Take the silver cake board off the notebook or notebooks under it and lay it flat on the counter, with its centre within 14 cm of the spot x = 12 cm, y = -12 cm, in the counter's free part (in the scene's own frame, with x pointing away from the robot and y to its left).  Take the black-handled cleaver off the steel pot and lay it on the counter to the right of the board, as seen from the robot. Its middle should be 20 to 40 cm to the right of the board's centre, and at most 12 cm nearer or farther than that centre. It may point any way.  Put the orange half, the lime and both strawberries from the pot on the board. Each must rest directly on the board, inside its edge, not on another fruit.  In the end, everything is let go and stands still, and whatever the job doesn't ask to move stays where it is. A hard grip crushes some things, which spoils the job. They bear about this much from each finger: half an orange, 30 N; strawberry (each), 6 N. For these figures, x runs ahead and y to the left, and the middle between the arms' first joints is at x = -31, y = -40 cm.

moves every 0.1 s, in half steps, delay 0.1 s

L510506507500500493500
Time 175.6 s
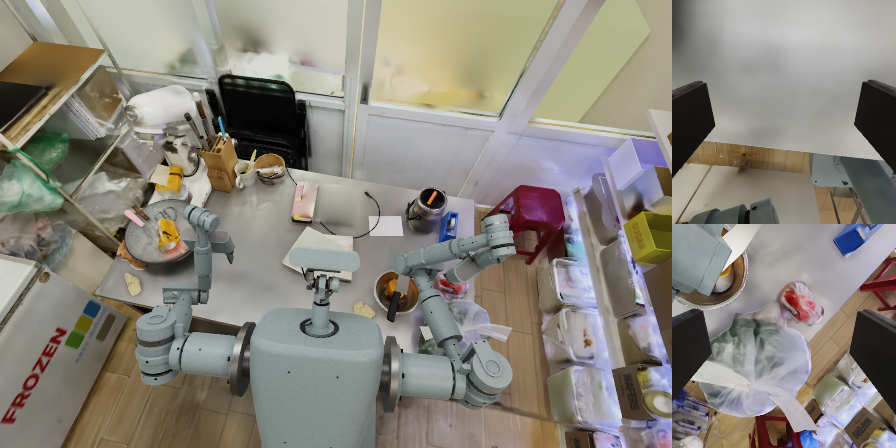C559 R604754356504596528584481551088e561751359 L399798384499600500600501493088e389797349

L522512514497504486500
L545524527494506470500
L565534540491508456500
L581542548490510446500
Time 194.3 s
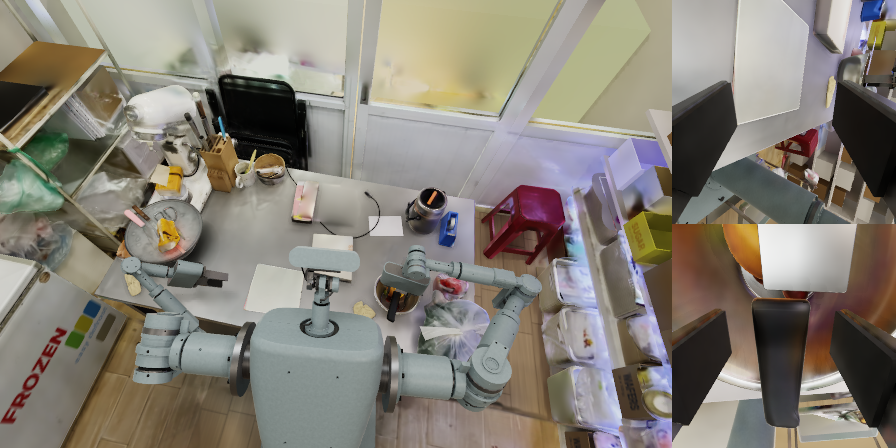C559 R565817355495599489594501467062e651750340 L403814369584554507554416506060e392814313

hold
R501500498498500499495
R500500500498500499495
R500500500500500500489
R500500500500500500489
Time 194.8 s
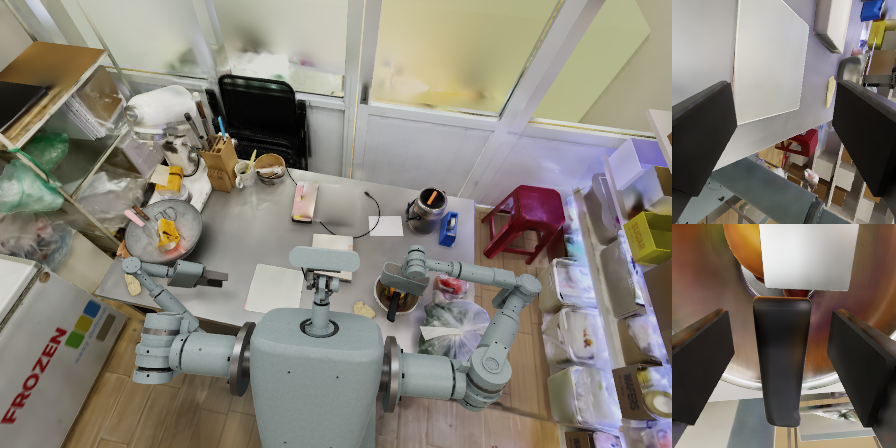C559 R564818355495599489594501467052e651750340 L403814369584554507554416506060e392814313

R502500501500500500489
R500500500500500500489
R500500500500500500489
R500500500500500500489
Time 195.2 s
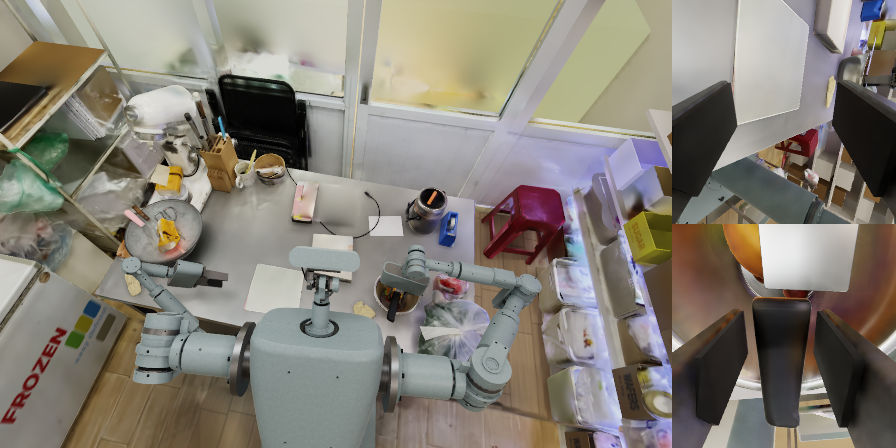C559 R564818355496599489594501467037e651750340 L403814369584554507554416506060e392814313

R500500500500500500489
R500500500500500500489
R500500500500500500489
R500500500500500500495
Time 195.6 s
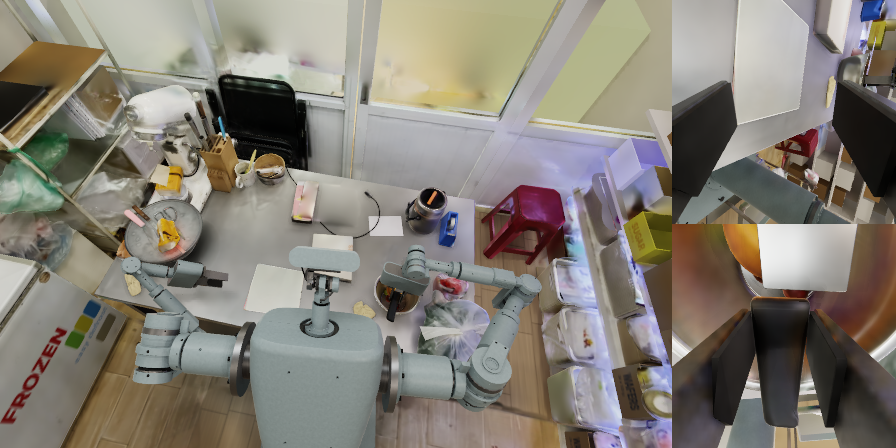C559 R565818355496599489594501467031e651750340 L403814369584554507554416506060e392814313

R500500500500500500495
R500490500500500500495
R497480501500500500505
R493462500
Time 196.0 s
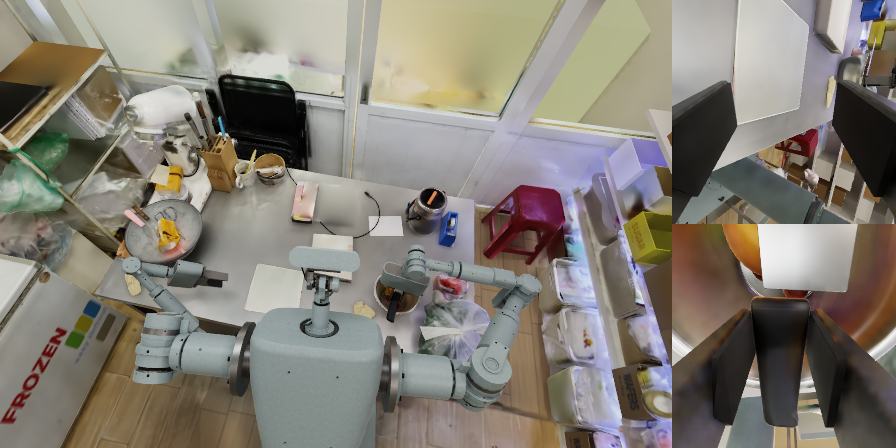C559 R564816355495599488594500467032e651748341 L403814369584554507554416506060e392814313

R490446501e494454520
R492456502e496458517
R496472502
R497486501
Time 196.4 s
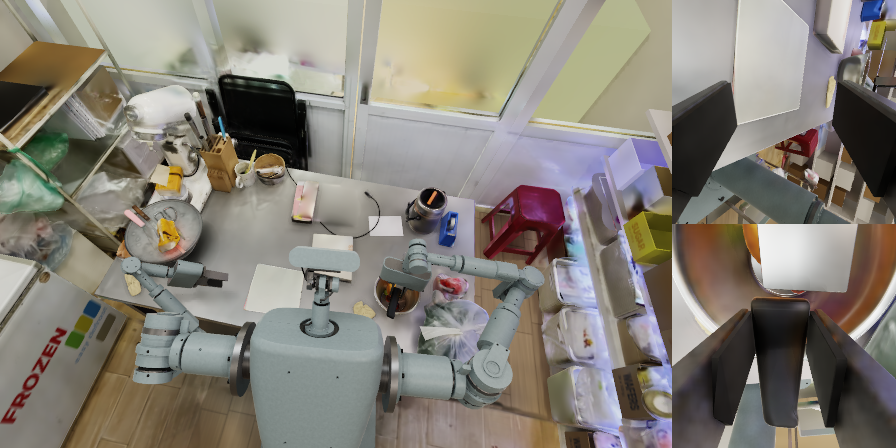C559 R563807355495599488594500467032e650743344 L403814369584554507554416506060e392814313

hold
hold
hold
R485500497500504500500
R469500496500508500500
